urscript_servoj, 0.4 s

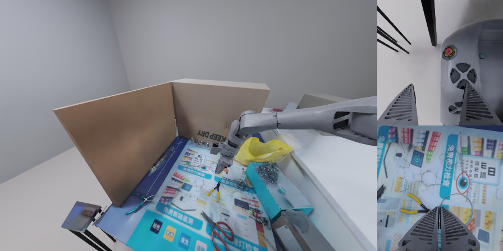R joints 48 -52 -116 -109 52 -52 34, 485 -160 85, 4 19 -98, 98 -21 0, 2. L joints 106 3 -5 -97 -2 26 -5, 30 278 -290, 26 0 -97, 1 -100 1, 119. Base. Camera 47 23 667, 87 0 -49, 0 -100 1
servoj([0.8364, -0.9082, -2.0311, -1.9089, 0.9129, -0.9072, 0.5862]) # right
rq_move(250) # right
servoj([1.8503, 0.0552, -0.0878, -1.6919, -0.0386, 0.4549, -0.0883]) # left
rq_move(2) # left
set_base([0.000, 0.000, 0.0000])

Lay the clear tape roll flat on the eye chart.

servoj([0.8562, -0.7749, -1.9856, -1.7777, 0.9381, -0.9415, 0.6460]) # right
rq_move(255) # right
set_base([0.000, 0.000, 0.0003])
